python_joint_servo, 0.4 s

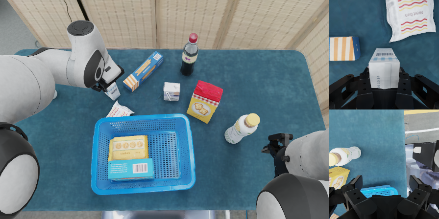R joints 1 -41 0 -153 0 112 44, 331 -247 326, 1 0 -100, -100 -2 -1, 85. L joints 8 32 -6 -109 5 141 79, 629 269 78, 0 0 -100, -81 58 0, 36. Camera 250 2 855, 36 3 -93, 12 -99 1
right.servo_j([0.013, -0.718, -0.004, -2.670, -0.004, 1.959, 0.773])
right.gripper.move(0.085)
left.servo_j([0.136, 0.554, -0.111, -1.908, 0.094, 2.455, 1.372])
left.gripper.move(0.036)

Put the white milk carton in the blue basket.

right.servo_j([0.012, -0.581, -0.011, -2.616, -0.008, 2.043, 0.758])
left.servo_j([0.147, 0.472, -0.129, -1.922, 0.089, 2.383, 1.429])
left.gripper.move(0.000)
